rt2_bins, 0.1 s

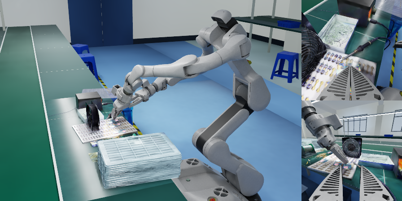R 526 -237 78, 88 42 -21, 43 -90 0, 54. L 635 -152 38, 24 -51 -83, -90 -44 1, 0. Camera 1061 1690 833, -32 -88 -34, -94 34 0

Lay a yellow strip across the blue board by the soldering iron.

0 128 128 128 128 128 128 140 128 128 126 129 128 126 255
